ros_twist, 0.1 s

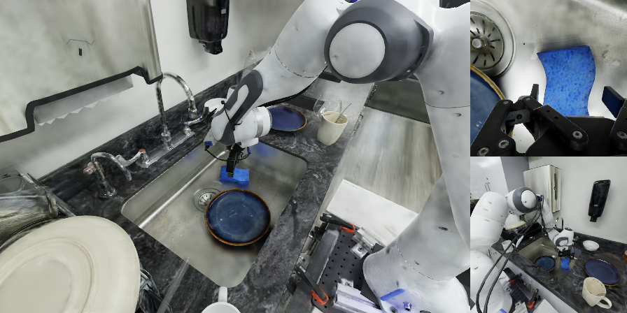R 583 -93 -100, 1 2 -100, 39 -92 -2, 84. Camera 206 450 533, 43 -63 -65, -80 -60 5

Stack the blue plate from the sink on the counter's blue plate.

twist: {linear: {x: -0.134, y: 0.042, z: 0.031}, angular: {x: 0.47, y: 0.15, z: -0.38}}
gripper: {position: 0.044}
